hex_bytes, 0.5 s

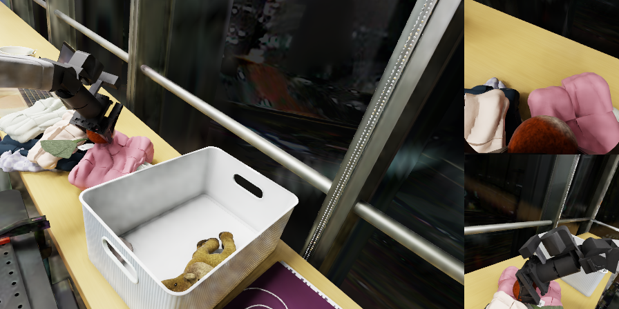R -292 446 762, 22 72 66, 95 0 -32, 60. Camera 551, 10 48 87, 98 -21 0

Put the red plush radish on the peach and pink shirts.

7F880A7D87FA7EA7FB000
